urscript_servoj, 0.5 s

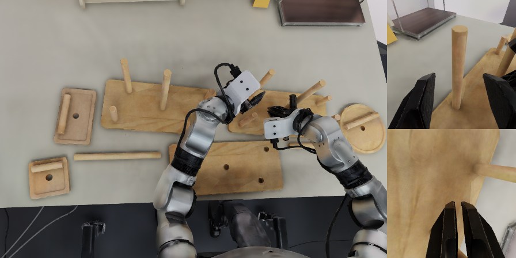R joints -53 -48 45 9 -20 10 48, 391 -122 46, 54 30 -79, 74 27 61, 5. L joints -54 13 -13 20 -16 34 -33, 420 -44 133, 57 -78 -25, -80 -60 3, 45. Camera 146 204 704, 26 -15 -95, 0 -99 16
servoj([-0.9173, -0.8320, 0.7909, 0.1543, -0.3484, 0.1730, 0.8432]) # right
rq_move(240) # right
servoj([-0.9424, 0.2184, -0.2290, 0.3555, -0.2859, 0.5881, -0.5727]) # left
rq_move(113) # left

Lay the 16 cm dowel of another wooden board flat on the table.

servoj([-0.9286, -0.8120, 0.7971, 0.1616, -0.3535, 0.1668, 0.8371]) # right
rq_move(244) # right
servoj([-0.9692, 0.2029, -0.2223, 0.3399, -0.2941, 0.5663, -0.5521]) # left
rq_move(111) # left
